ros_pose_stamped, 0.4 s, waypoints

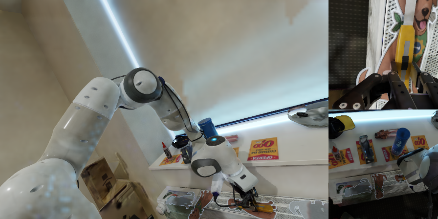R 508 -144 -151, 14 2 -99, 97 21 14, 25. Camera 44 -459 400, 64 77 -4, 67 -59 -45
pose: {position: {x: 0.5076, y: -0.1441, z: -0.1513}, orientation: {x: 0.625, y: 0.778, z: 0.054, w: 0.048}}
gripper: {position: 0.0252}

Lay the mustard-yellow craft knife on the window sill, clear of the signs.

pose: {position: {x: 0.4979, y: -0.1881, z: -0.0774}, orientation: {x: 0.626, y: 0.777, z: 0.055, w: 0.045}}
gripper: {position: 0.0003}
